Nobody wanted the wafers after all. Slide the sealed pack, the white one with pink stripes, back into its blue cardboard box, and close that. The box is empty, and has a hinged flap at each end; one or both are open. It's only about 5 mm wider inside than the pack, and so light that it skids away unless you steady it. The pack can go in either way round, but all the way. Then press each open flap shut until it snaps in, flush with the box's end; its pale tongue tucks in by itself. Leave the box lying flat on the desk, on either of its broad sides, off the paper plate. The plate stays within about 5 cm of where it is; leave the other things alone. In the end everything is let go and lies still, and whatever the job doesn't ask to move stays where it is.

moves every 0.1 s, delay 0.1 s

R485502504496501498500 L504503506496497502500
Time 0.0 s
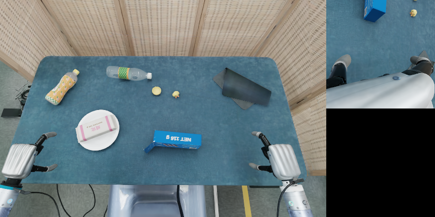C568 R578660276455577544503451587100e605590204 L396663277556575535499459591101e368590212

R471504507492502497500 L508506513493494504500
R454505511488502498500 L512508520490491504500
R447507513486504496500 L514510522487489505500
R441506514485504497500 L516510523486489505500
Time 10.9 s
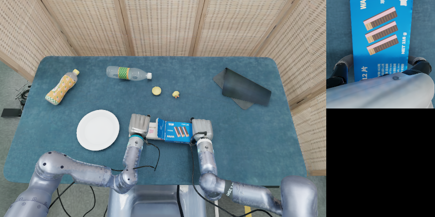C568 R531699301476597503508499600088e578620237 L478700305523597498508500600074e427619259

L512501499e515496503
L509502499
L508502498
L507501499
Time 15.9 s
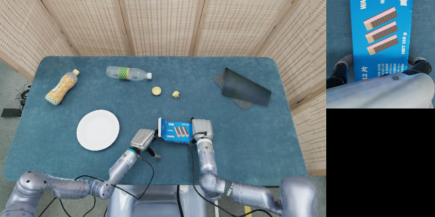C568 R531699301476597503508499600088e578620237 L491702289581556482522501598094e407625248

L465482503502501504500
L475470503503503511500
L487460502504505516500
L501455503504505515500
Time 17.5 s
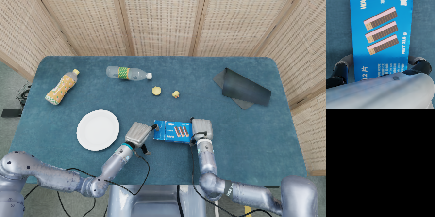C568 R531699301476597503508499600088e578620237 L485696291558580482530500595094e409614258

L510522496
L513513497
L514506497
L512502497
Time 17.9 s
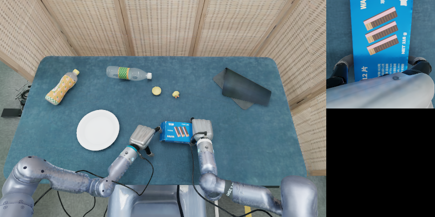C568 R531699301476597503508499600088e578620237 L489702291557580482530500595094e413619256

L510500497
L504500499
hold
hold
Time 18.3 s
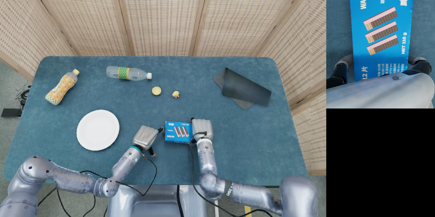C568 R531699301476597503508499600088e578620237 L491702290558580481531500595094e414620256

hold
hold
R500500500500500500516 L496497500
R500500500500500500516 L491495500
R500500500500500500506 L483490501
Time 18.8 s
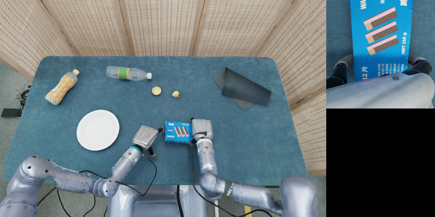C568 R531699301476597503508499600093e578620237 L490701290558579481531500595094e412618256

L478486501
R500489500 L478479503
R500478500 L480474503
R507467502 L483473503
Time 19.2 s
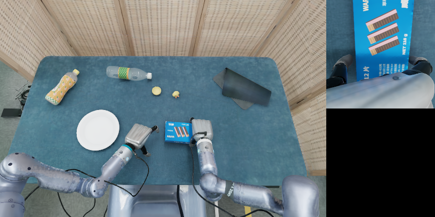C568 R530695300476597502507500600094e580617237 L483692290558579480532500595094e406611258

R515462501 L485473503
R533470500 L487476502
R548481498 L488480502
R555486497 L491485502
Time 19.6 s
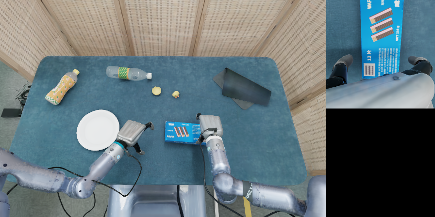C568 R542684300475597503508499600094e589606235 L478682290558579481531500595094e401603259

R553486497 L493488502
R549487497 L496494501
R547488497 L497498501
R536490499 L498500501
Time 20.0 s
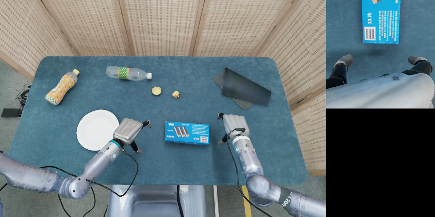C568 R561679298475597502508499600094e599593225 L477679291558579481531500595094e399599259

R528492499
R513496499
R506498500
R500499501
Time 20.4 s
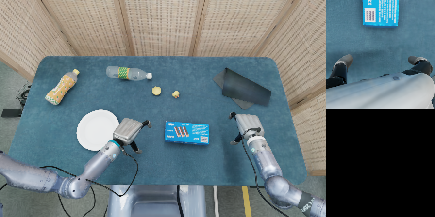C568 R568677298476597502508499600094e602588221 L477679291558579481531500595094e399599259

hold
hold
hold
hold
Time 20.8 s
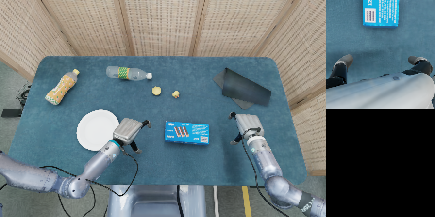C568 R568677298476597503508499600094e602588221 L477679291558580481531500595094e399599259

hold
hold
hold
hold
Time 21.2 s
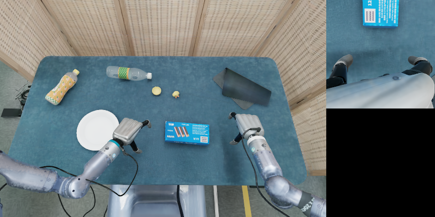C568 R568677298476597503508499600094e602588221 L477679291558580481531500595094e399599259

hold
hold
hold
hold
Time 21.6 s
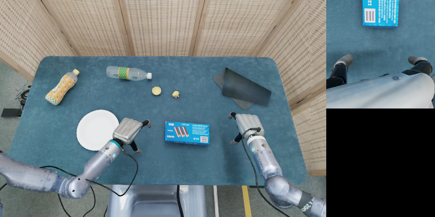C568 R568677298476597503508499600094e602588221 L477679291558580481531500595095e399599259

done
